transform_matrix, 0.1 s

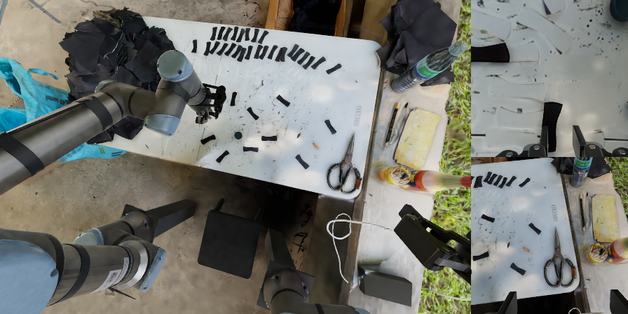R 377 -368 404, 45 -1 -89, -2 -100 0, 88. L 533 161 26, -3 0 -100, -99 -15 3, 27. Camera 358 -104 724, 6 16 -99, 30 -94 -13
right matrix: 0.890 -0.018 0.455 0.377 -0.014 -1.000 -0.012 -0.368 0.455 0.004 -0.891 0.404; gripper: 0.088
left matrix: 0.148 -0.989 -0.031 0.533 -0.989 -0.148 -0.003 0.161 -0.002 0.031 -1.000 0.026; gripper: 0.027

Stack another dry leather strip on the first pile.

left matrix: 0.005 -1.000 -0.030 0.543 -1.000 -0.005 -0.004 0.164 0.004 0.030 -1.000 0.011; gripper: 0.028
